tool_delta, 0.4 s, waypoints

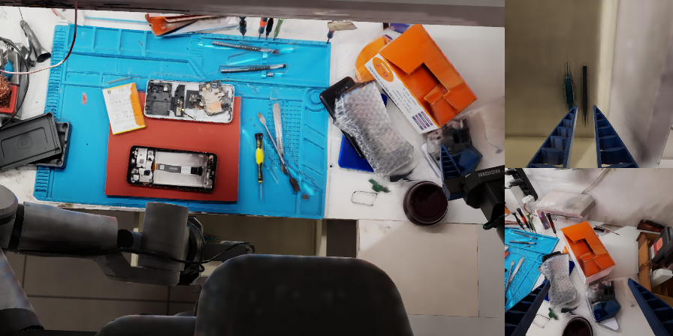R 342 894 186, -17 60 79, 98 -1 21, 101. L -118 1194 34, 10 99 0, -2 0 -100, 21. Camera 1120, 0 99 17, 100 0 0

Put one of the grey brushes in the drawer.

L547473364498538502499
